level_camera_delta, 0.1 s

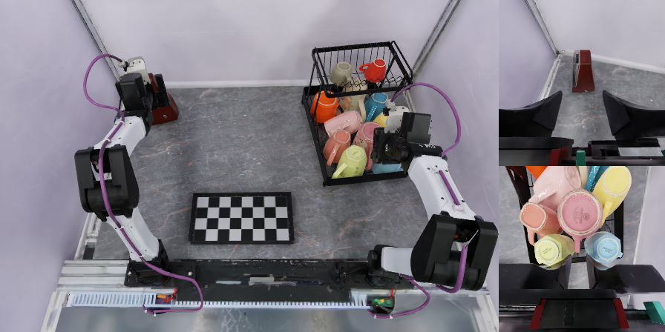R 366 797 496, -2 74 67, 100 0 2, 34. L -354 752 705, -20 39 90, 97 0 22, 86. Camera 942, -3 87 50, 100 3 0

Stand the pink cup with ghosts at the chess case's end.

R498515512502498500499 L500500500500500500501
